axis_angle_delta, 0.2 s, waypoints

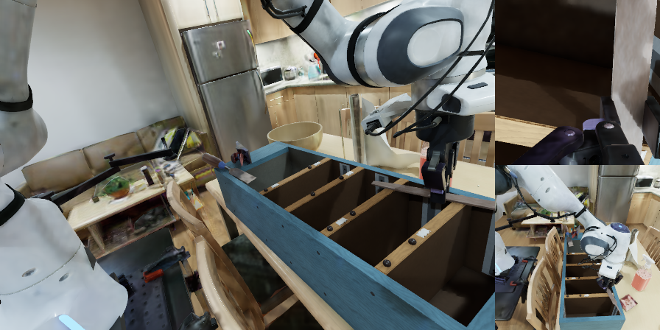R 620 -275 180, 2 -1 -100, 99 17 2, 21. Camera 164 -440 483, 42 82 -39, 81 -53 -24

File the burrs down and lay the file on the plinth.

position: -0.6 3.9 -0.8; rotation: 0.39 0.92 -0.03 1.6; gripper: 0.0
